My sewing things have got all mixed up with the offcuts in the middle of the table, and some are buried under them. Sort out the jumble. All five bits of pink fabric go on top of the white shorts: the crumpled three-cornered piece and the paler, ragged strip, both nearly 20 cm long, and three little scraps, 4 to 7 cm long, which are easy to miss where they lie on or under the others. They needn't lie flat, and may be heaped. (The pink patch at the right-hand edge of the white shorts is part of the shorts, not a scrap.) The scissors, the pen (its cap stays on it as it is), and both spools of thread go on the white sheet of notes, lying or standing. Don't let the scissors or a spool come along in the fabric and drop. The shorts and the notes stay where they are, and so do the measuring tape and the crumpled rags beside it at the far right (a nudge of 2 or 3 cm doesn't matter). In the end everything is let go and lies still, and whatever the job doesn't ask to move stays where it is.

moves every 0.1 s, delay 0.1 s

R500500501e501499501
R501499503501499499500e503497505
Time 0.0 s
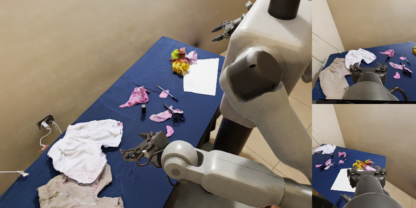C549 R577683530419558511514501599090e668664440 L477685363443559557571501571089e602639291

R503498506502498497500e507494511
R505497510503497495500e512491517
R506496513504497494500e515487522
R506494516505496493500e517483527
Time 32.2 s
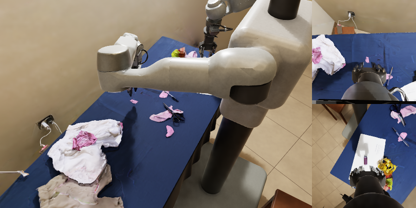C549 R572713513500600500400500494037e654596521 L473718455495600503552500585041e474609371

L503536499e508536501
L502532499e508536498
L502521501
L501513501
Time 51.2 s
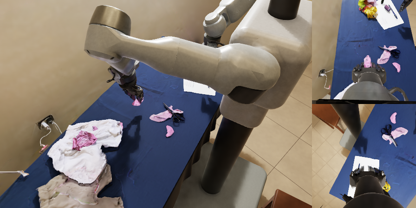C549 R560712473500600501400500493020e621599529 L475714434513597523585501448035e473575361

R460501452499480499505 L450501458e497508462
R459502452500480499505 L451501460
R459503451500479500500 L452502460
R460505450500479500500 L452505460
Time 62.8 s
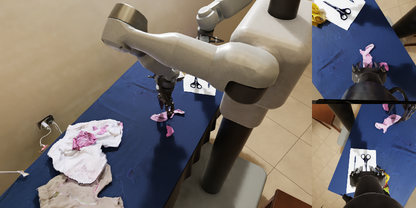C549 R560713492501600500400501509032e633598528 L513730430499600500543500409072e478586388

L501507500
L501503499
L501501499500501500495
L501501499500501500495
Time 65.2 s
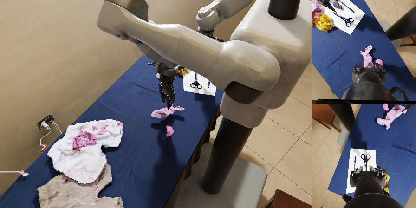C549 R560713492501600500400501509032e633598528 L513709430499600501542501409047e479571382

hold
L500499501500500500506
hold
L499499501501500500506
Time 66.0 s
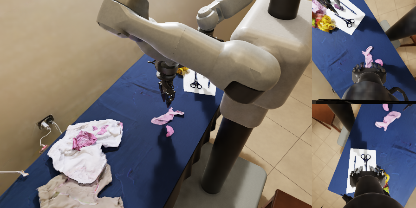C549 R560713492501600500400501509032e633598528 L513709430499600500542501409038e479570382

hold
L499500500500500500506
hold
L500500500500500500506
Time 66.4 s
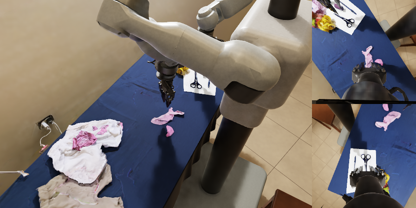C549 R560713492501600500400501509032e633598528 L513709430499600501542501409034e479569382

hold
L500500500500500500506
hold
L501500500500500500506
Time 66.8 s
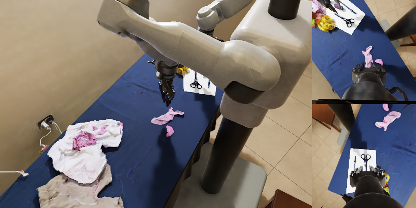C549 R560713492501600500400501509032e633598528 L513709430499600500542501409030e479569382

hold
L500500500500500500506
hold
L500500500500500500506
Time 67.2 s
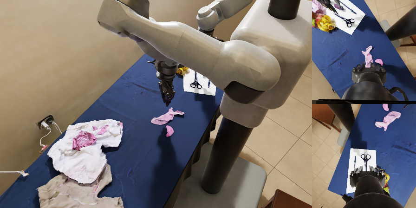C549 R560713492501600500400501509032e633598528 L513709430499600501542501409026e480569382

hold
L500500500500500500506
hold
L500500500500500500506
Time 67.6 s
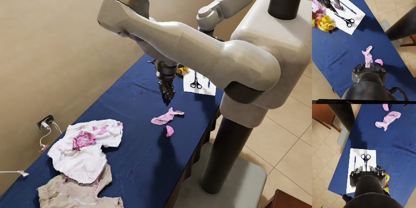C549 R560713492501600500400501509032e633598528 L513709430499600501542501409022e480569382

hold
L500500500500500500506
hold
L500500500500500500506
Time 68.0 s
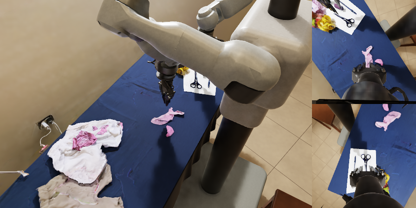C549 R560713492501600500400501509032e633598528 L513709430499600501542501409018e480569382

hold
L500500500500500500506
hold
L500500500500500500506
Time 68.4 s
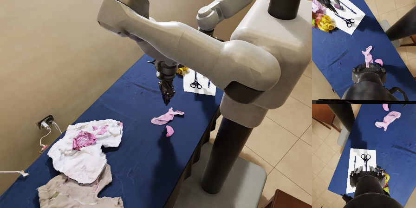C549 R560713492501600500400501509032e633598528 L513709430499600501542501409014e480569382

hold
L500500500500500500506
hold
L500500500500500500506
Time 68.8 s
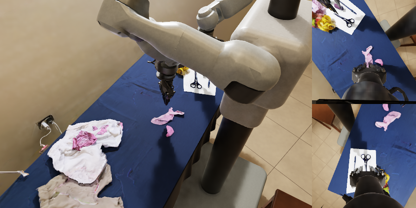C549 R560713492501600500400501509032e633598528 L513709430499600501542501409010e480569382

hold
L500500500500500500506
hold
L500500500500500500506
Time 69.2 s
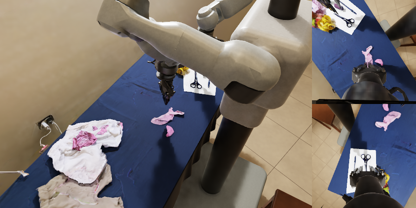C549 R560713492501600500400501509032e633598528 L513709430499600501542501409006e480569382

hold
L500500500500500500506
hold
L500500500500500500506
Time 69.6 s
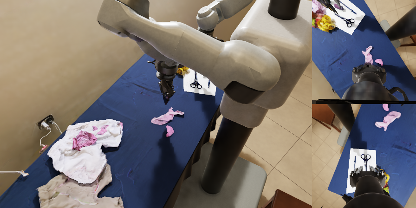C549 R560713492501600500400501509032e633598528 L513709430499600501542501409002e480569382

hold
L500500500500500500506
hold
hold
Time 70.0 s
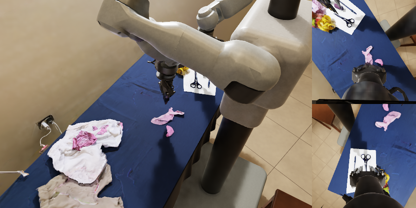C549 R560713492501600500400501509032e633598528 L513709430499600501542501409000e480569384

L508506502500512500540
L516513504500524500540
L520516502499529500538
L519517501499529500519e506513520
L519517501499528500507e501520514
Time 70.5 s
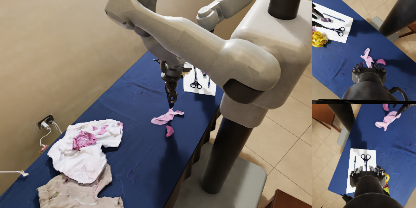C549 R560713492501600500400501509032e633598528 L519714432498600501505501400046e484570393

L522517503499527499500
L524520505500523499500
L523524503499519500500e499535511
L518528500499510500500e492545501
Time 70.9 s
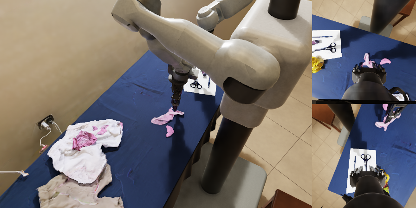C549 R560713492501600500400501509032e633598528 L527722434498600501470500405047e485578399

L513528502
L505521500
L501515500e493527490
L500508500e492521488
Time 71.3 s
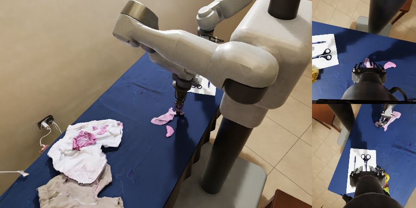C549 R560713492501600500400501509032e633598528 L529730435498600501468501405047e484590399

L503504499
L502500501500500499494
L501500500500500499494
L501500500500500499488
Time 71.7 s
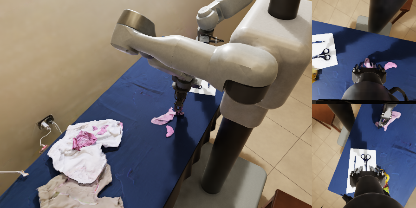C549 R560713492501600500400501509032e633598528 L530731434500600501469501405041e482594396

L501501500500500500488
L501501501500500500488
L501500501500500500488
L501500501500500500488
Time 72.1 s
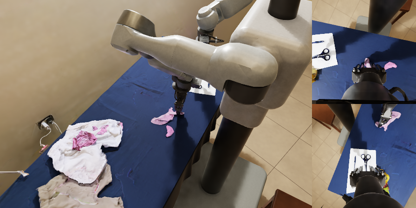C549 R560713492501600500400501509032e633598528 L530731434499600501469500405028e482594396

L501500500500500500488
L500500500500500500488
L500500500500500500494
L500500500500500500494
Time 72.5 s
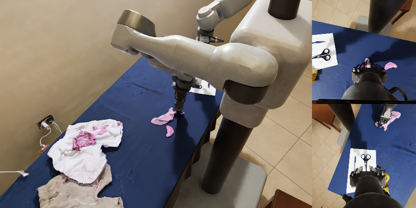C549 R560713492501600500400501509032e633598528 L530731435499600501469501405027e482593396

L500490500500500500494
L500479500500500500504
L498461500e488488476
L498451500e485486468
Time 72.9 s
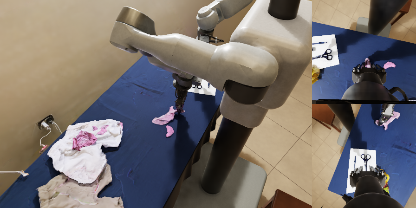C549 R560713492501600500400501509032e633598528 L530724434499600500469500405027e481590393

L501447502
L501447502
L499457501e494484479
L499466500e493494480
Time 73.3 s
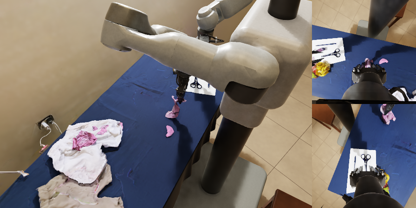C549 R560713492501600500400501509032e633598528 L530704435499600501469500405027e477583385

L501483500
L500493500
L499498499
L499499499
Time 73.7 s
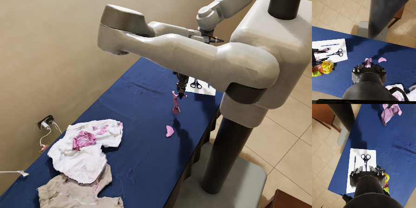C549 R560713492501600500400501509032e633598528 L530700435500600501469501405027e476583381

L499499499
L499499499
L499499499
hold
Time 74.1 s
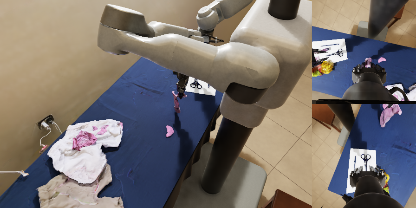C549 R560713492501600500400501509032e633598528 L530700435500600501469501405027e476582381

hold
hold
hold
hold
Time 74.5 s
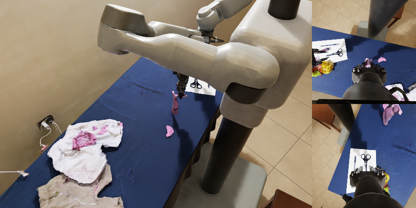C549 R560713492501600500400501509032e633598528 L530700435500600501469501405027e476582381

hold
hold
hold
hold
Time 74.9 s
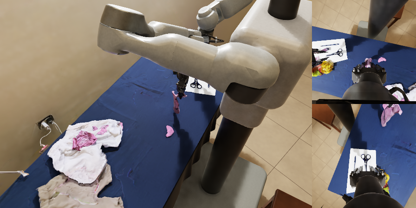C549 R560713492501600500400501509032e633598528 L530700435500600501469501405027e476582381

hold
hold
hold
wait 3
L490489495500499500500
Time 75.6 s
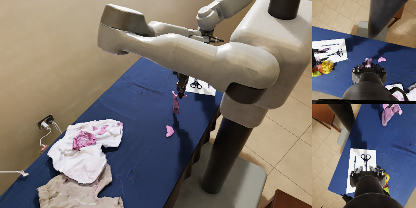C549 R560713492501600500400501509032e633598528 L530700435500600501469501405027e476581379

L481478490500498501500
L464469484501497502500
L454467477501497502500e493481436
L442477471501495502500e495490427
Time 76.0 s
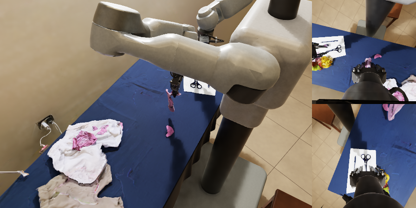C549 R560713492501600500400501509032e633598528 L517689427497600500473500404027e474575364

L439489469502496502500
L436497465501495502500
L436500464500495502500
L434501466500495502500e510512442
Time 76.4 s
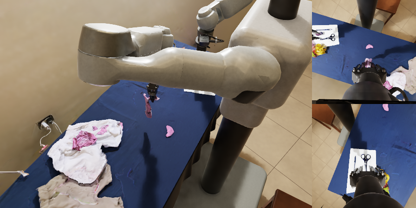C549 R560713492501600500400501509032e633598528 L492687414495600502478501402027e475574337

L433501466501495503500e511517446
L435502466501494502500
L435502465500494502500
L432500466500494503500
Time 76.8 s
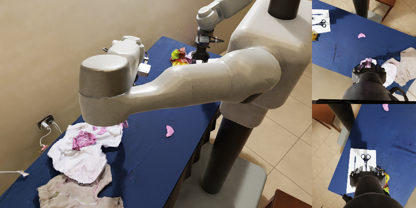C549 R560713492501600500400501509032e633598528 L466687400492600502484500401027e479578318

L432500465500494503500e511516473
L432500465501494503500e509519477
L433502465501494502500
L433502465500495502500
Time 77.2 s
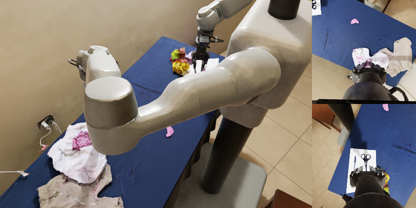C549 R560713492501600500400501509032e633598528 L439687387488599502490501400027e482583310

L432502464500495502500
L435509464500495502500e497513502
L439515465499496502500e494516508
L454519474
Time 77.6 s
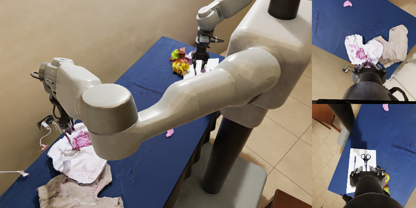C549 R560713492501600500400501509032e633598528 L414690374486599501495501400027e482586310

L463518480
L495521492
L521523499
L538530506
